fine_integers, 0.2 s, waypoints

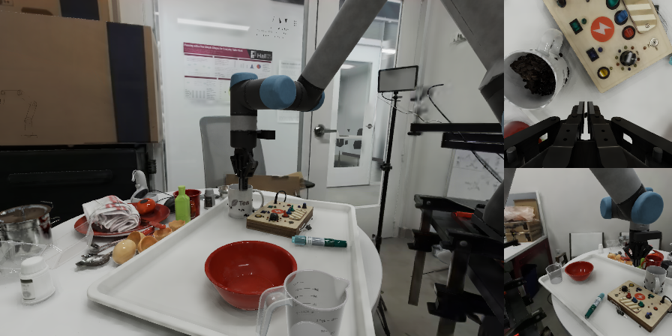R 574 -136 133, 1 0 -100, -81 59 -1, 4. Camera 275 488 307, 39 -90 -18, -92 -40 1
57352,-13595,13263,-14211,27939,-100,432

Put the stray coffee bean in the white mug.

61516,-21303,14248,-15721,27212,23,0
